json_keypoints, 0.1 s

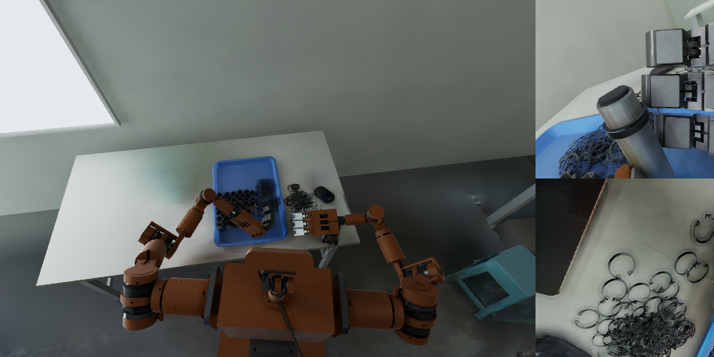R 442 -203 36, 30 -27 -91, -73 -68 -3, 103, tips -128 -37 144, -210 -151 117, -188 -184 116, -160 -209 103. L 540 106 66, 98 -18 -11, -15 -97 20, 25, tips -135 63 126, -131 103 123, -96 118 121, -72 142 109. Camera -166 12 1399, 56 4 -83, 6 -100 0
{"right": {"points": [406.5, -170.5, 145.6, 486.8, -161.5, 37.7, 397.4, -245.4, 33.9], "thumb": [-128.5, -36.6, 143.9], "index": [-210.5, -151.4, 117.0], "middle": [-187.9, -183.5, 115.6], "ring": [-160.2, -208.6, 103.4]}, "left": {"points": [422.6, 127.0, 79.3, 536.6, 84.2, 70.7, 543.4, 127.4, 61.8], "thumb": [-134.7, 62.7, 125.8], "index": [-130.6, 102.7, 123.2], "middle": [-95.7, 118.1, 120.7], "ring": [-71.6, 141.5, 109.2]}}

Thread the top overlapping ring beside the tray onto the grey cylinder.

{"right": {"points": [406.1, -170.9, 144.8, 485.4, -163.3, 36.3, 395.7, -246.3, 33.7], "thumb": [-128.7, -37.4, 143.4], "index": [-210.4, -151.5, 117.6], "middle": [-187.3, -183.2, 116.0], "ring": [-159.8, -208.3, 103.7]}, "left": {"points": [422.7, 127.2, 79.3, 536.7, 84.7, 70.6, 543.4, 127.5, 61.8], "thumb": [-134.5, 62.5, 126.0], "index": [-130.5, 102.7, 123.6], "middle": [-95.8, 118.3, 120.8]}}
